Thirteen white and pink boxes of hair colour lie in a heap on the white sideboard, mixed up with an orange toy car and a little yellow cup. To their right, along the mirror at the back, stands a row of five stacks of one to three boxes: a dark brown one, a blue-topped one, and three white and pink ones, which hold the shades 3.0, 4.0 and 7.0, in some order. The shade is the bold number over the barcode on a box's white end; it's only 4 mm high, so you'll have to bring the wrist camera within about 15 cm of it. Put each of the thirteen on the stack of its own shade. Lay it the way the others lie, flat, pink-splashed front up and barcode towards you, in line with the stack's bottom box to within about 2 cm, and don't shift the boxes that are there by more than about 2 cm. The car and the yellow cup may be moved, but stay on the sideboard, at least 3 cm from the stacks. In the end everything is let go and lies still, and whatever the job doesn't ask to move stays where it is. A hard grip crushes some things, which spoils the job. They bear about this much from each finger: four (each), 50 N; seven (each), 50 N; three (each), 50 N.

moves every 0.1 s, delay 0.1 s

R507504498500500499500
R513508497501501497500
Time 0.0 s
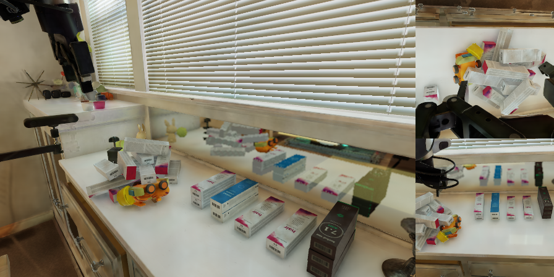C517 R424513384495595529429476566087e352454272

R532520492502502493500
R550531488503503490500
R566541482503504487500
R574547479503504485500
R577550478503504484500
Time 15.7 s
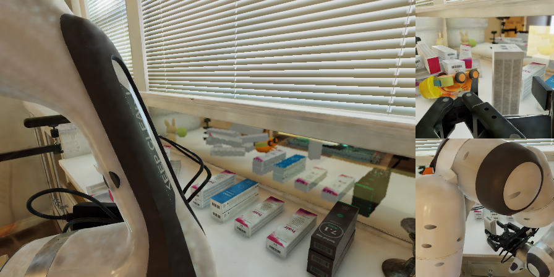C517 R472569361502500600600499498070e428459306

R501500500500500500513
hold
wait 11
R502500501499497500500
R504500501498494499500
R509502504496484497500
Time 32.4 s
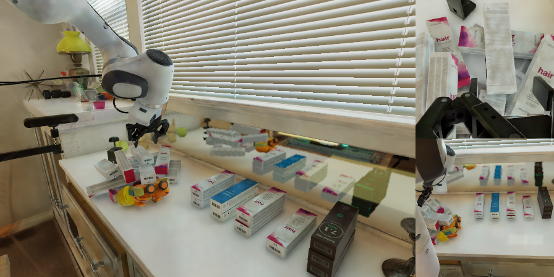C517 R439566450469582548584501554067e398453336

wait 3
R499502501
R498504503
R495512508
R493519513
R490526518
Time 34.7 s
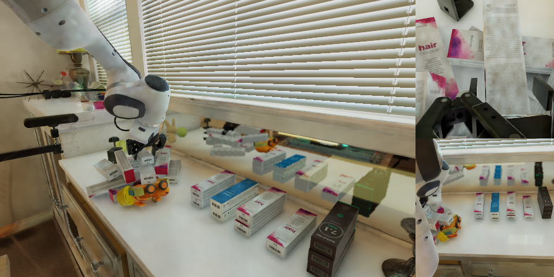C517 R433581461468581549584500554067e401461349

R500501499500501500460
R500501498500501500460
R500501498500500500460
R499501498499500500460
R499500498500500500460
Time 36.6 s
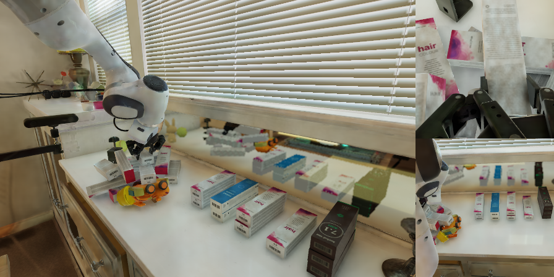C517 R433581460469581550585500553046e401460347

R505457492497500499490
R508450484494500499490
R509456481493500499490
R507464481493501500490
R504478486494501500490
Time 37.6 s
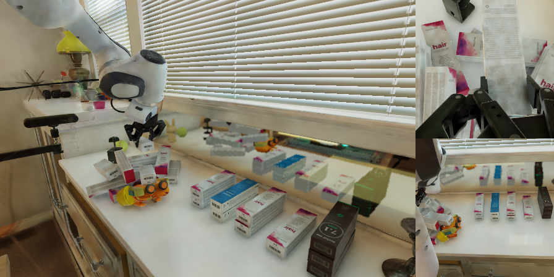C517 R435567455472585545585500553046e397454339

R501493500
R501493502
R501495503
R501498503
R501500502
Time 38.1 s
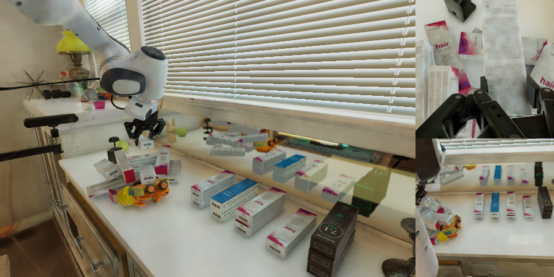C517 R436565455471585544585502553046e397454339

R501502501
R501502501
R501502501
R501502501
R501502501
R501502501
R501502501
R501502501
R501502501
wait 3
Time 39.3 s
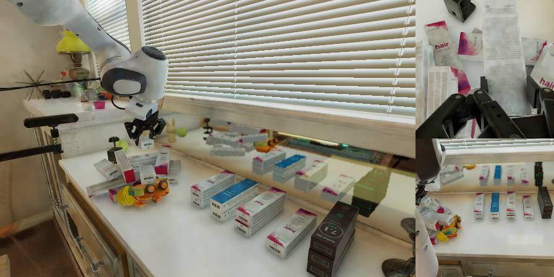C517 R436566455471585543585502553046e397454339

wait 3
R503496494499500499490
R506492488498500499490
R515481472493501496490
R521469457488502494490
R527458443480503491490
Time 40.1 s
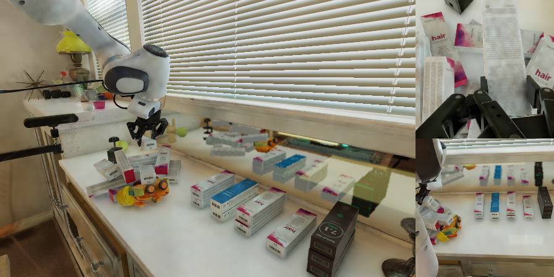C517 R441564450475589537585502553046e397453337

R528452434476504488490
R528453430471505485490
R527457431469506484490
R527465433467506482490
R528471435465506482490
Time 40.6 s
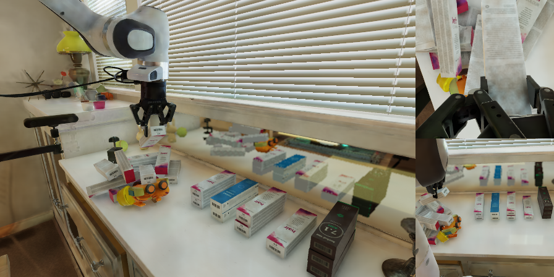C517 R455549424495600501588504548046e394448328

R530479436464506481490
R532484437464505481490
R534495438465505481490
R536504439465504481490
R536518439466504483490
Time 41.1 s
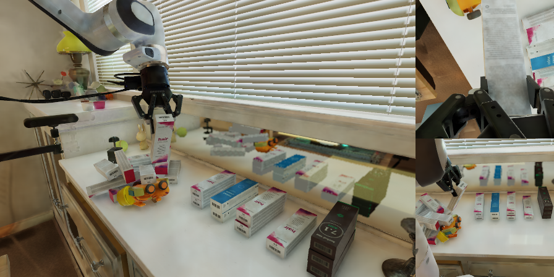C517 R467543399516590459591503541046e394449329

R536527439467504484490
R533539442472503486490
R529549445476502488490
R518554459484500493490
R510555473491499497490
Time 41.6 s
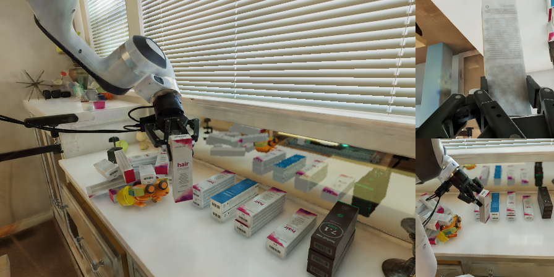C517 R482556373528560425594498534046e399455340

R503547489497498500490
R500538497
R498527501502498501490
R498520501503498502490
R497513501503498502490
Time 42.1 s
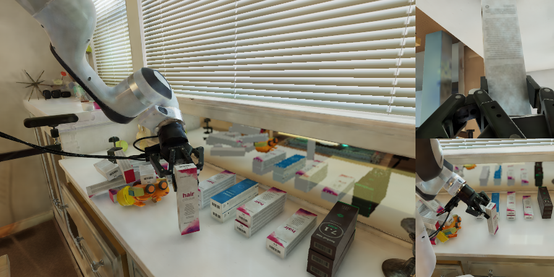C517 R484569370529556423594498534046e402460347

R497509500502498502490
R497507500502498502490
R496507500502498502490
R496507500502498502490
R496507500502498502490
R496506500502498502540
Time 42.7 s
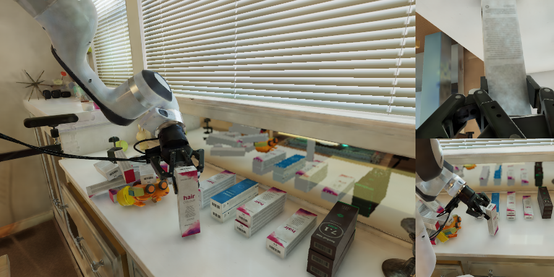C517 R484570371529557423594498534046e402460347

R497504500502498502540
R497501500501499501540
R498499500501499501534
R498498500501500501524
R499498500501500501515
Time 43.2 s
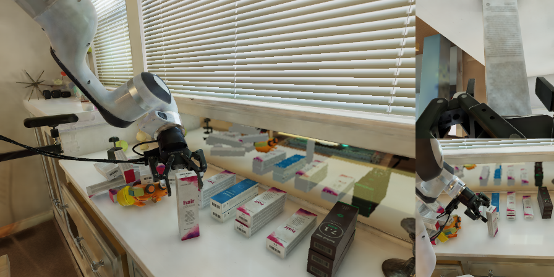C517 R483572371530558424594498535082e402460347

R499498499500500501505
hold
hold
hold
hold
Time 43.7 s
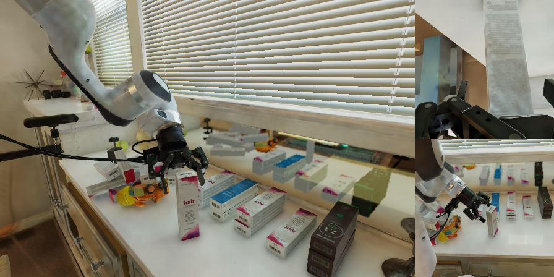C517 R483571370529559425593499535087e402459345

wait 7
R499499500503500501500
R498498500507500502500
R495496499517500506500
R491494497526500510500
R488494495535500514500
R487495494541500516500
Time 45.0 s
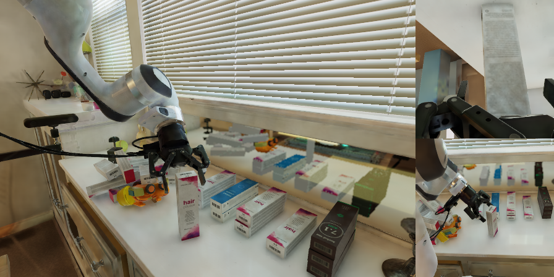C517 R483571372525573437593499536087e401455338

R487498494544501517500
R487501495544501517500
R489503497543500516500
R492504500542500515500
R495504502539501513500
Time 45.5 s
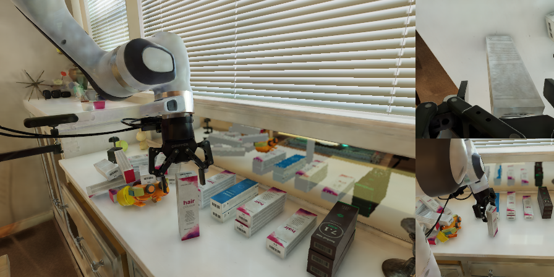C517 R482572371505599485593501536087e398447318

R498503503536501512500
R500503504533501511500
R502503505531501510500
R503503504531501510500
R504505503532501511500
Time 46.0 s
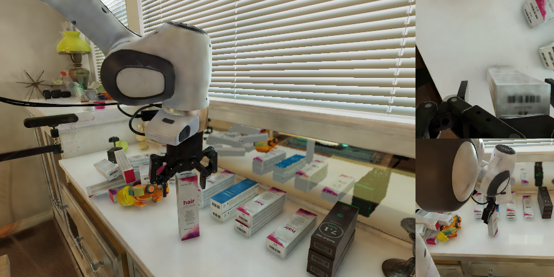C517 R482572372489595530593499536087e399446312

R503507502534501514500
R505509502536501515500
R508510503538500515500
R511511503538500515500
R512513503534500513500
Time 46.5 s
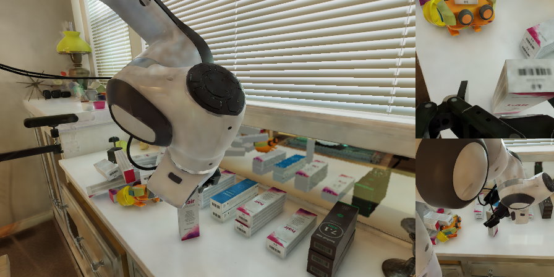C517 R479572372474566570593499536087e408449314

R513515503529500512500
R513514504521500509500
R511512505515500508500
R510508506508500505500
R509505506504500504500
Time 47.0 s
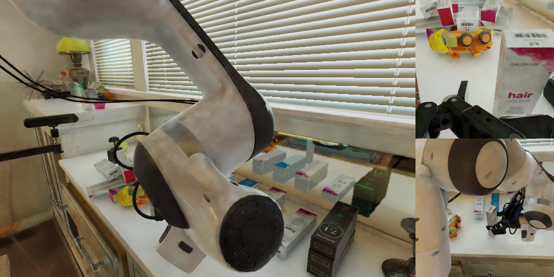C517 R480576372469541586594498535087e422457320

R508502505
R507500504
R507500503
R506501502
R505502502
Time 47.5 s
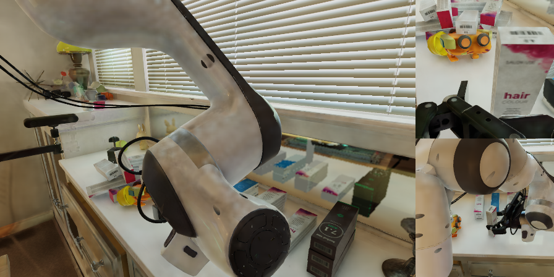C517 R481576373468538586593498536087e425460321

R504503501
R502502501
hold
hold
hold
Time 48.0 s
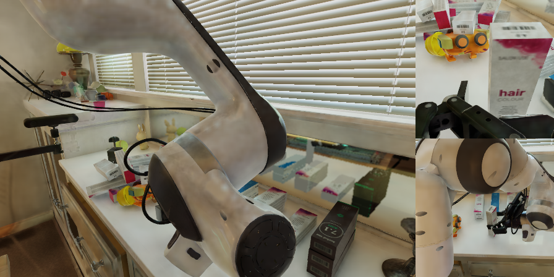C517 R482577373467538587594500535087e426461322

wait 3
R502498498
R504497496502500500500
R504497496502500500460
R503499496501500500460
R502501497501499500460
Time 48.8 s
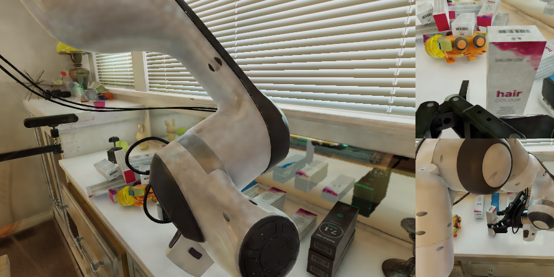C517 R483576373468537587594500535080e427461322

R500502499500499500460
R500503500500499500460
R500503499500499500460
R500503499500499500460
R500503499500499500460
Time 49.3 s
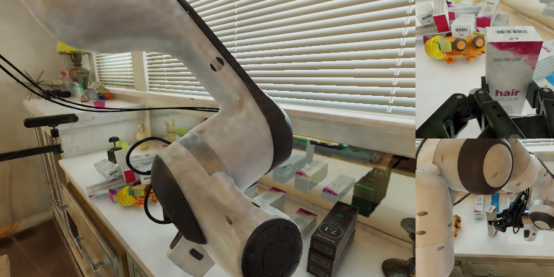C517 R483575372467536587594500535044e427461321

R501498496499499500460
R502494493499499499460
R506481485499498498490
R509468477498497497490
R517457472496489487490
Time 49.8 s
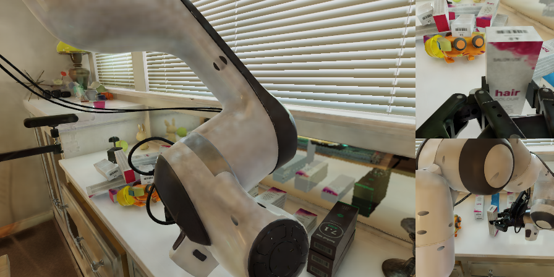C517 R485574370466537587593499536044e427461321

R524448470495482478490
R530450476494475470490
R533457482493472466490
R533471488492470464490
R534484492492469463490
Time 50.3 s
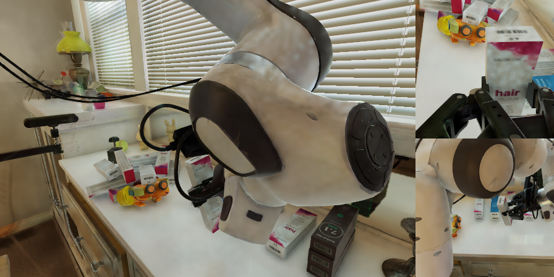C517 R495561362460553575579478558044e424458318

R535495496491468462490
R535501498491468462490
R536505498491468462490
R536508497491468462490
R535512496491468462490
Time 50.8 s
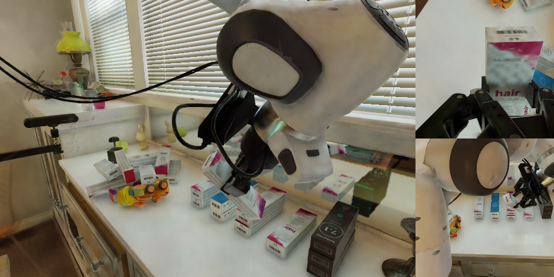C517 R508560360465577553535458584044e423458320

R534513496491468462490
R532515496491468462490
R529516496492468462490
R527519496492468462490
R524520496492468463490
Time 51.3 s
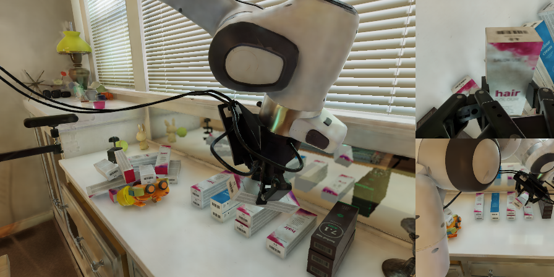C517 R524569360492594532476467591044e421458325

R525522498492468463490
R527523500492468463490
R528525504493473469490
R530528508494478475490
R527523508496486483490
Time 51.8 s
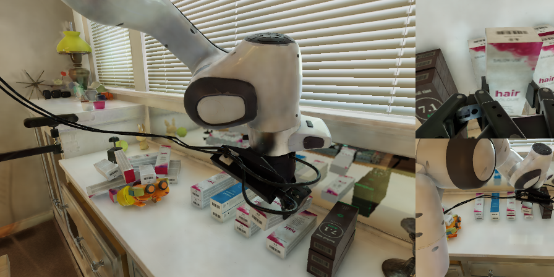C517 R535580362521594526437493578044e422460328

R524517506498492489490
R519506504499496493490
R515496502500497495490
R512491501500498495490
R509490501501498496490
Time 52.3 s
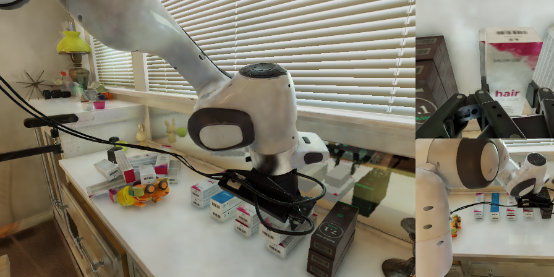C517 R539587363525594525433498574044e426464331

R507491500501498496490
R505492500501498496490
R504493499500499497490
R502494500
R500495500
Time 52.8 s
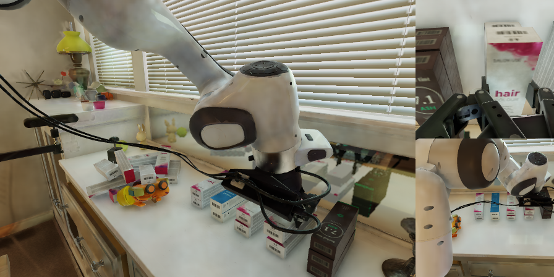C517 R541585363527593526432500573044e426464331

R499496500
R498497500
R497498500
R497498500
R497499500
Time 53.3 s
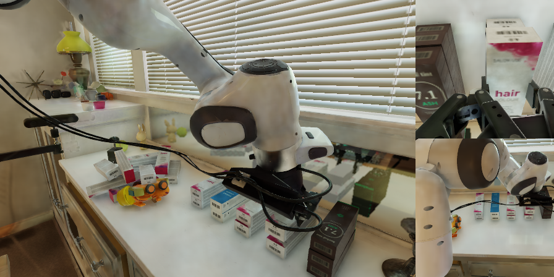C517 R542584363528593526432500573044e426464331

R496500500
R496501500
R496501499
R497501499
R498500499
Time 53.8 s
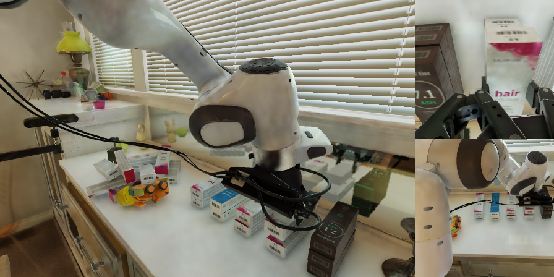C517 R541584363528593526432500573044e426464331

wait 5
R505503502
R509506506
R512510509
R516515511
R516518510
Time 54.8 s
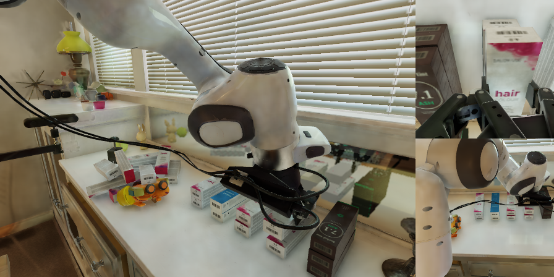C517 R541584364527593526431500573044e426464331

R515521508
R513518507
R513513506
R512509505
R512507505
